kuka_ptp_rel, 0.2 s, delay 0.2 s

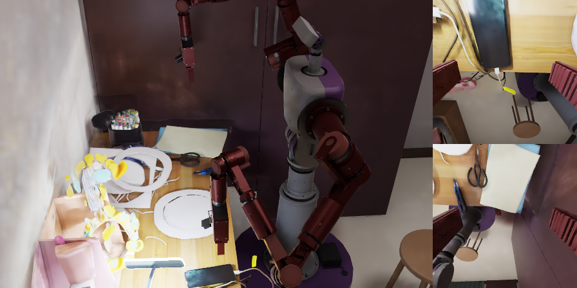R joints 67 102 69 89 15 77 -21, 411 -351 366, -7 -5 -100, 2 -100 5, 92. L joints 39 57 -54 -116 -70 128 -59, 372 395 144, -2 -1 -100, -3 -100 1, 92. Camera 501 1496 1272, -9 -82 -56, -99 11 0

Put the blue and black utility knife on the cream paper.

R: PTP_REL {A1 -10.37, A2 0.14, A3 6.97, A4 -2.34, A5 -3.01, A6 -5.37, A7 7.35}
